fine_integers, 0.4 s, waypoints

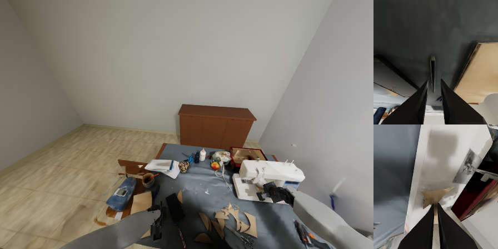R 506 -497 105, 49 -7 -87, 85 26 46, 7. L 389 219 28, 26 5 -97, -20 98 0, 26. Base. Camera 152 57 882, 83 -1 -55, 0 -100 1
50590,-49695,10509,16517,21068,3524,726,38875,21937,2788,-2899,28638,327,2609,0,0,0

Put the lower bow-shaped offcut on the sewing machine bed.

50605,-49428,10460,16501,21113,3661,61,38864,21945,2799,-2894,28641,328,2651,0,0,0
